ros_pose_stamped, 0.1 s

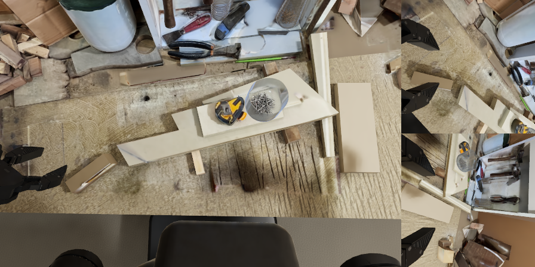R 269 -447 248, 76 31 -57, 39 -92 2, 108. L 255 416 153, 44 -24 -86, -56 -83 -5, 74. Camera 152 7 854, 25 4 -97, 2 -100 -4
right_pose: {position: {x: 0.2691, y: -0.4471, z: 0.2485}, orientation: {x: -0.869, y: -0.180, z: -0.454, w: 0.082}}
right_gripper: {position: 0.1078}
left_pose: {position: {x: 0.2554, y: 0.4163, z: 0.1530}, orientation: {x: 0.920, y: -0.290, z: 0.257, w: 0.052}}
left_gripper: {position: 0.0739}

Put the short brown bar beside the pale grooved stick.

left_pose: {position: {x: 0.2539, y: 0.4100, z: 0.1406}, orientation: {x: 0.923, y: -0.309, z: 0.223, w: 0.047}}
left_gripper: {position: 0.0741}
